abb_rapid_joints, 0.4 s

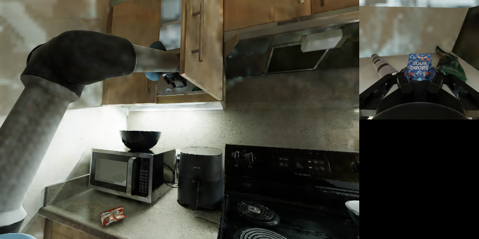R joints -187 -73 52 -135 -89 0, 768 49 713, 91 -10 -41, -10 -99 0, 68. Camera -92 -301 420, 93 37 7, 37 -93 4
MoveAbsJ [-186.6,-72.8,51.8,-135.0,-89.4,-0.4], vmax, fine, tool0;
g_MoveTo 68.4;

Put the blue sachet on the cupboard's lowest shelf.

MoveAbsJ [-186.6,-53.5,24.7,-126.8,-89.5,-0.4], vmax, fine, tool0;
g_MoveTo 30.0;
